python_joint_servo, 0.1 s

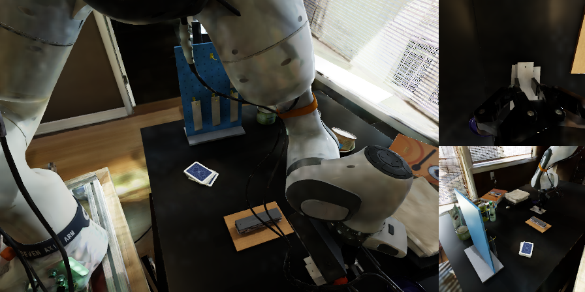R joints -16 41 -14 -116 20 154 -32, 495 -306 31, -2 0 -100, 21 98 -1, 31. Camera 160 -400 626, 37 66 -65, 86 -51 -2
arm.servo_j([-0.276, 0.708, -0.252, -2.023, 0.350, 2.685, -0.551])
arm.gripper.move(0.031)

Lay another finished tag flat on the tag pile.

arm.servo_j([-0.292, 0.736, -0.230, -1.997, 0.356, 2.699, -0.588])
arm.gripper.move(0.000)
